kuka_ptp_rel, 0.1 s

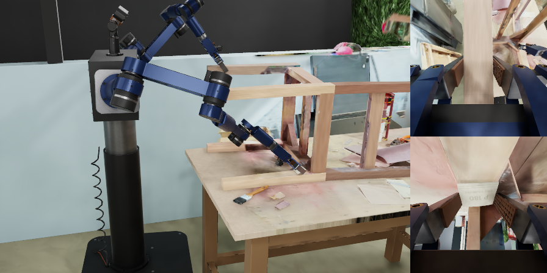R joints -20 72 -63 -154 -44 91, 731 -177 58, 74 7 -67, -9 100 0, 54. L joints -42 37 -103 84 -88 108, 458 214 426, 57 0 -82, 0 -100 0, 41. Torso joints 148. Base. Camera 97 -1853 842, 12 93 -34, 99 -13 0

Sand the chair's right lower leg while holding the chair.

R: PTP_REL {A1 0.12, A2 0.53, A3 1.08, A4 0.41, A5 0.47, A6 -0.47}
R: GRIP(50.4)
L: GRIP(22.3)
